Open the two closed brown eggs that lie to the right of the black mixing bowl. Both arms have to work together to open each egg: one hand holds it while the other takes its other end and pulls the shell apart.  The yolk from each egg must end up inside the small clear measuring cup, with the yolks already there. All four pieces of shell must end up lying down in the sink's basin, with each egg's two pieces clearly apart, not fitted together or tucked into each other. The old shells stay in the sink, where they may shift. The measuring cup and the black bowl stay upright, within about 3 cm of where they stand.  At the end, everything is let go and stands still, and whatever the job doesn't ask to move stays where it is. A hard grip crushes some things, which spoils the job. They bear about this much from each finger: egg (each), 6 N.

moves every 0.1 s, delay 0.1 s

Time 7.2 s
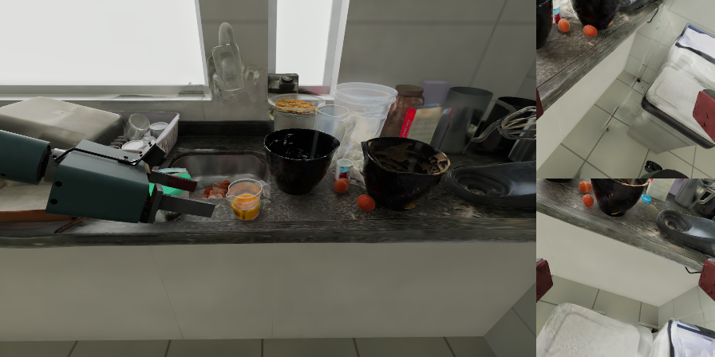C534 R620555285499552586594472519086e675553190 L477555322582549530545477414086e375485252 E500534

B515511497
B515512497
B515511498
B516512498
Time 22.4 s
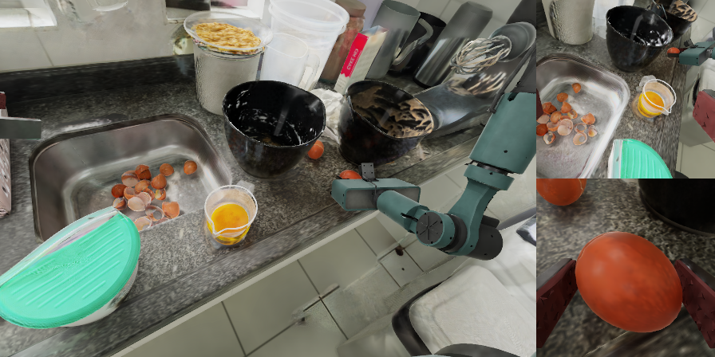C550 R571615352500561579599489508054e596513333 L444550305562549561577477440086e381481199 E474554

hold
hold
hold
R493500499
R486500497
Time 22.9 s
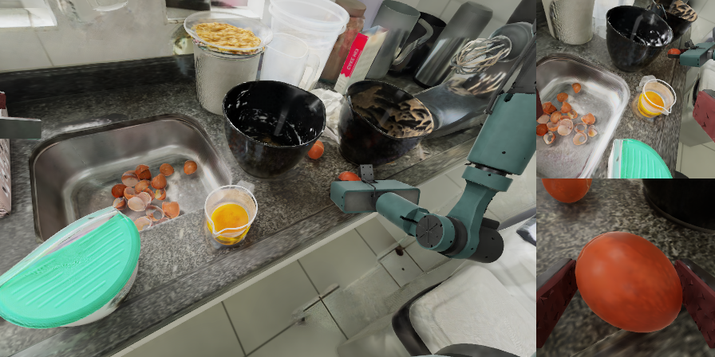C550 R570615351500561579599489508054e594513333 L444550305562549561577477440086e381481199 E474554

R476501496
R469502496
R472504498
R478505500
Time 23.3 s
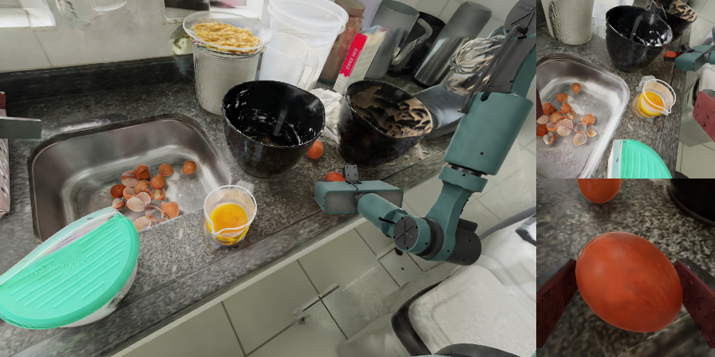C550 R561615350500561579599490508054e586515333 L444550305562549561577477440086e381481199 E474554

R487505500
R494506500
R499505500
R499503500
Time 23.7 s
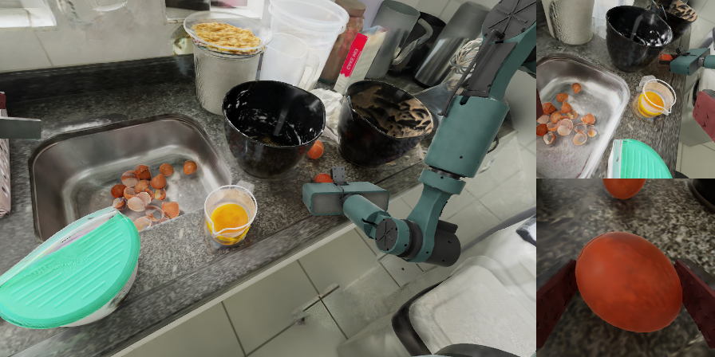C550 R555618350500561579599489508054e580517334 L444550305562549561577477440086e381481199 E474554

R499501500500500500514
R500500500500500500508
hold
hold
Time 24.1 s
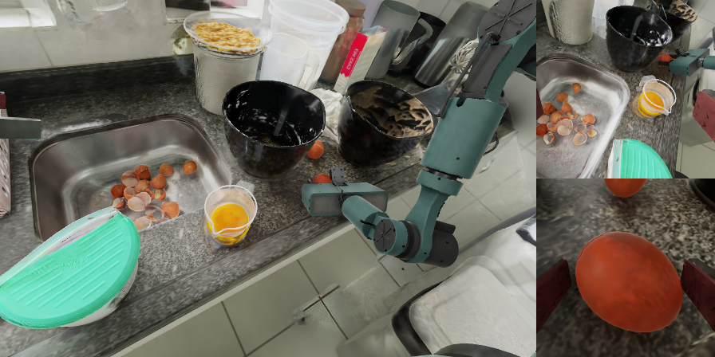C550 R555618350500561579599489508063e579518334 L444550305562549561577477440086e381481199 E474554

hold
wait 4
R500500500499496500500
R500500500497493499500
R500500500495490498500
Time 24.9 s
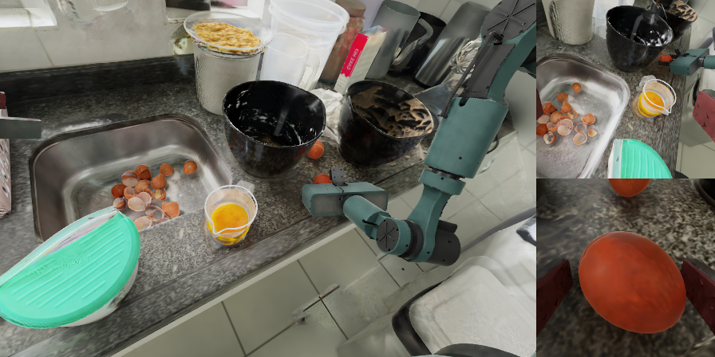C550 R555618350497562579599489512062e582517334 L444550305562549561577477440086e381481199 E474554

R499500501494487498500
R500500501494486498500
R501500501494485498500
R500500501493484498500
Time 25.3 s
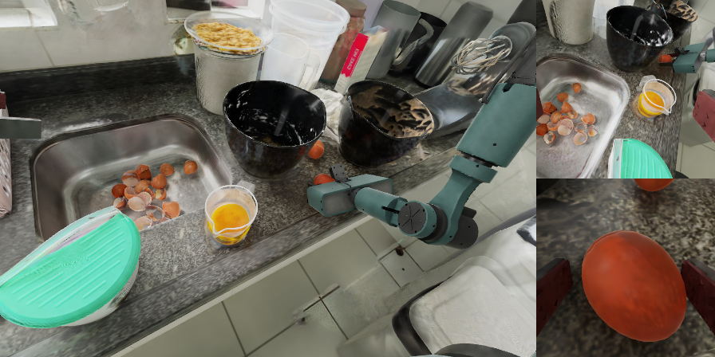C550 R555619349484569571594488533062e595510331 L444550305562549561577477440086e381481199 E474554

R500499501493484498500
R500499501493485498500
R500499500493485498500
R500499501494484498500
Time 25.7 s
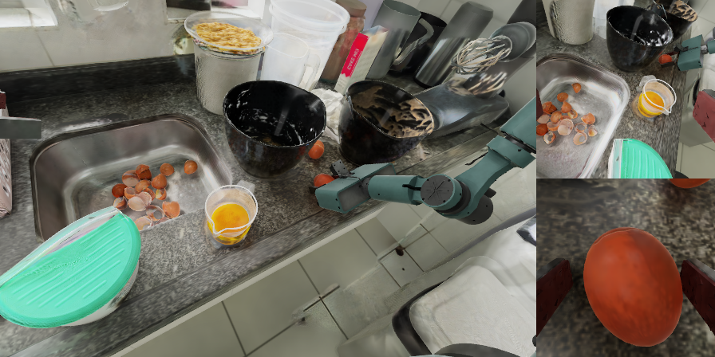C550 R554619349472577557582489556062e612502325 L444550305562549561577477440086e381481199 E474554

R501500501494484498500
R500500501494486498491
R500499501494488498491
R500499500496491499500
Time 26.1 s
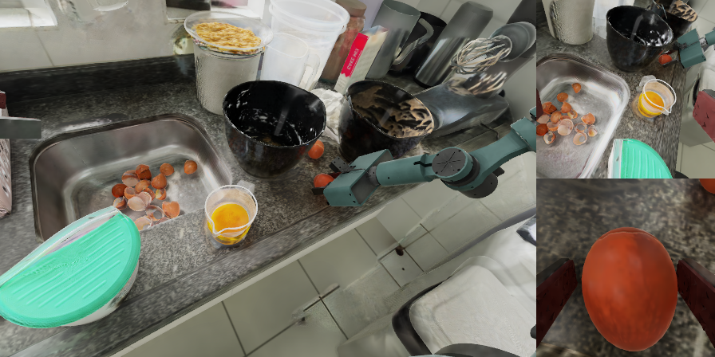C550 R554619349464582544569492572057e623499318 L444550305562549561577477440086e381481199 E474554

R500499500498494499500
R500500500499497500500
hold
hold
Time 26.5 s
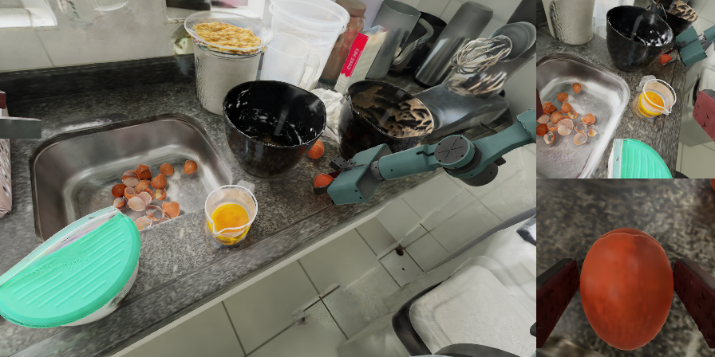C550 R554619349461584537562495578054e625498316 L444550305562549561577477440086e381481199 E474554

hold
hold
R500500500500499500490
R500500500500499500490
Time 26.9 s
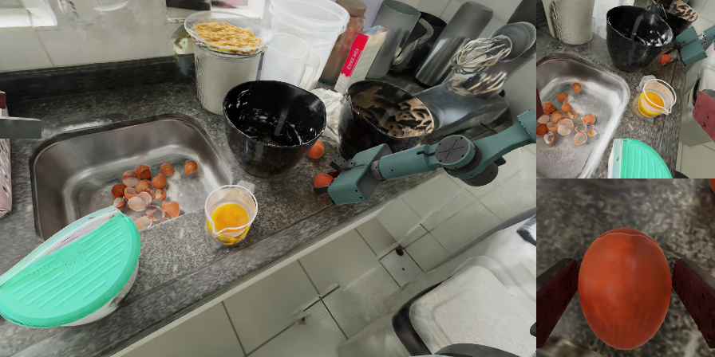C550 R554619349461584537562495579051e626498316 L444550305562549561577477440086e381481199 E474554

hold
hold
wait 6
R501497500
R501495499
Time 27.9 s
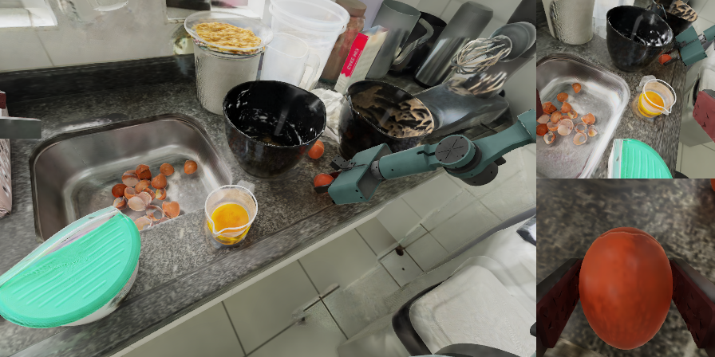C550 R554619349460584536561495579046e626498316 L444550305562549561577477440086e381481199 E474554

R502491498
R504487496
R506483494
R508481493
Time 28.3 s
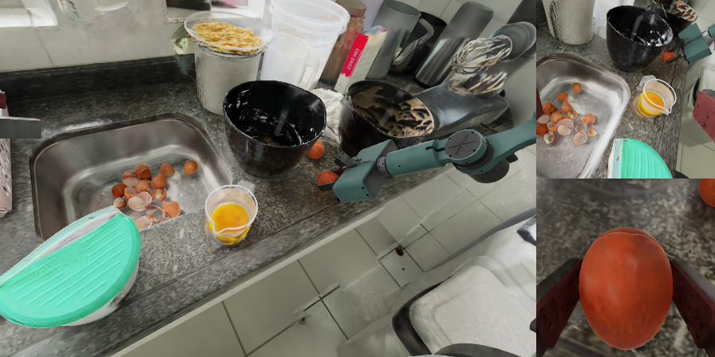C550 R555615348460584536561495579046e628495312 L444550305562549561577477440086e380481199 E474554

R507485495
R505489497
R502494498
R500498499
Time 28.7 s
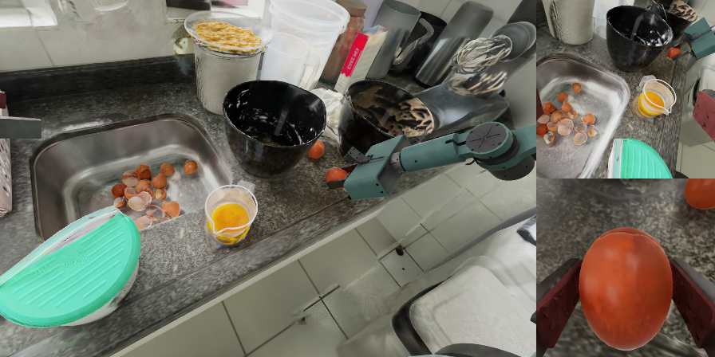C550 R558609346460584536561495579046e630490304 L444550305562549561577477440086e380481199 E474555

hold
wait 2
R500495498501499499500
R500491495501498499500
R494486489504492500500 L510507503496505499467
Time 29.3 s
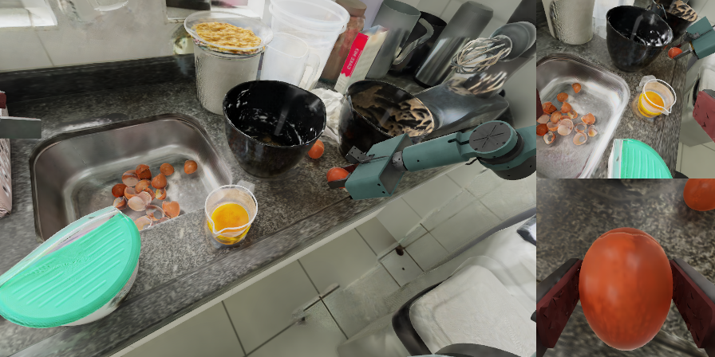C550 R558607345460584537560494580046e630489303 L444550305562549561577477440086e381481200 E474555

R488483486507487499500 L520514506493511497467
R476485483509485500500 L531525508490517497481
R467488482510483501500 L537530510487520496495
R460486479507486504500 L539533509483519494500
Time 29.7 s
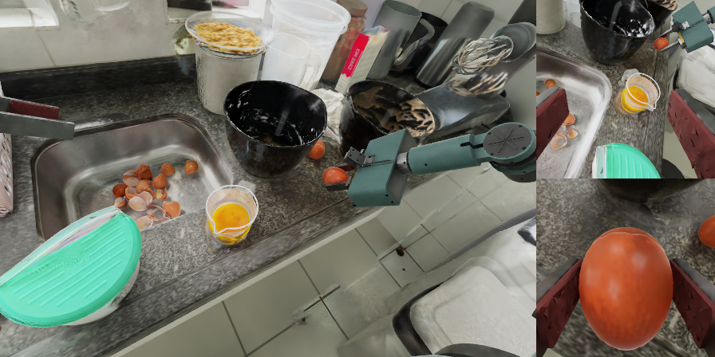C550 R551601338454580537544484589046e631487299 L453556309574551543564466431055e387484214 E474554

R456482478504490506500 L539533509481518492500
R454478477502495509500 L536529508479515490500
R453475476500499511500 L533527507477511489500
R454477477499498510500 L531525507476509489500
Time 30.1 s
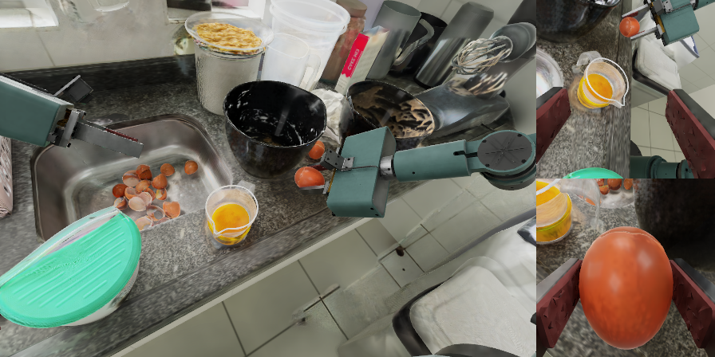C550 R532593329441572536534483592046e626488305 L468567313587548510541438433053e398501240 E474554

R455479478501497510500 L530523506475508489500
R458485482505494508500 L530521504477507490500
R460491484508490505500 L531521503479506490500
R464495487509489504500 L529518501484504493500
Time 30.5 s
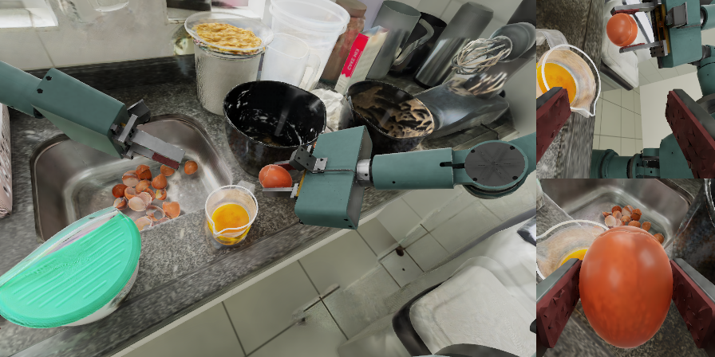C550 R513585321430563534530483594046e616490313 L481575316594532486523413456053e407527256 E474554

R467498489510488503500 L527515498489503495500
R475499492508490501500 L520509498495502497500
R482500494506493501500 L515507497
R491500497504497501500 L508502498
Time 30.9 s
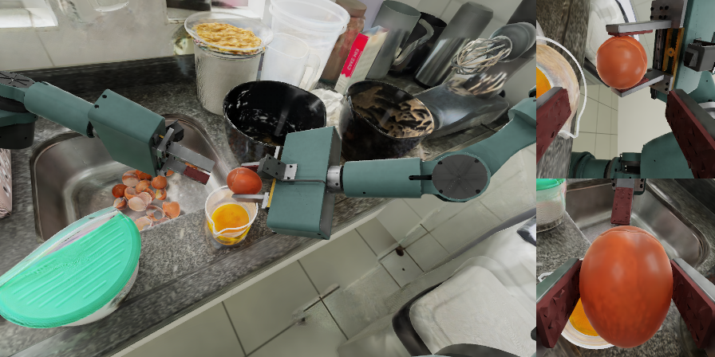C550 R501584317423556530517472595046e605492318 L490580316595524479516407467053e415544261 E474554

R498501499 L502500499
hold
hold
hold
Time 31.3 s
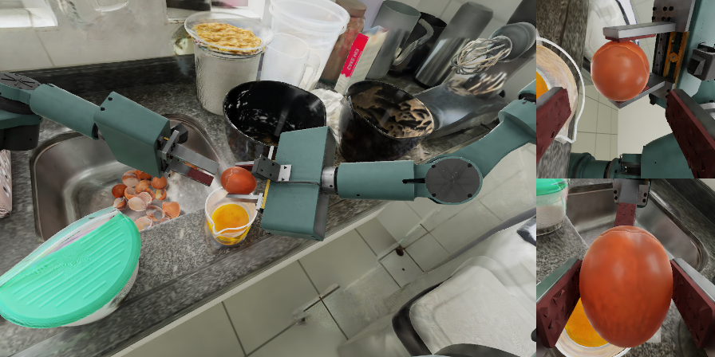C550 R499584316422554531516470594046e603493319 L491580316595524478516407467053e416544261 E474554

L502500501499500500495
L504500502499501501495
L506501502
L507502501
L508502500500501500500
